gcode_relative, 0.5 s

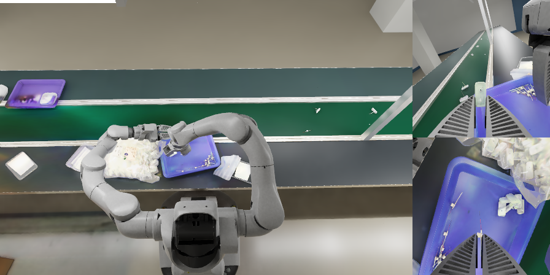R 475 83 118, 22 0 -97, 83 52 19, 7. L 587 123 160, 21 -92 -32, -95 -12 -30, 17. Camera -183 -16 1326, 53 -2 -85, -2 -100 1

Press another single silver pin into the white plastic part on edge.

T1 G91 G1 X22.3 Y20.6 Z36.4 A-5.7 B-6.4 C30.2 S0.0
T2 G91 G1 X0.0 Y0.0 Z0.0 A0.0 B0.0 C0.0 S0.0
